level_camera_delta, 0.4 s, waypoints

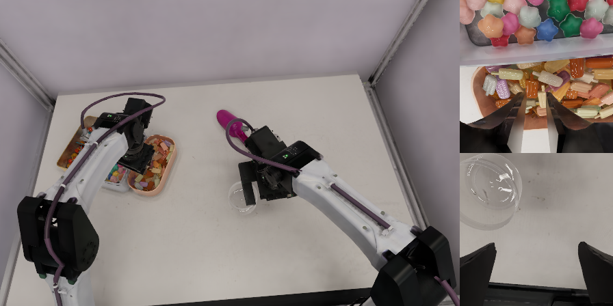R 89 719 246, -6 97 25, 98 1 20, 89. L -267 765 353, -32 94 13, 34 -1 94, 23. Camera 826, -2 89 46, 100 2 0

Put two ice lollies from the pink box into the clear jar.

R640504447480533499501 L499526495497500500501
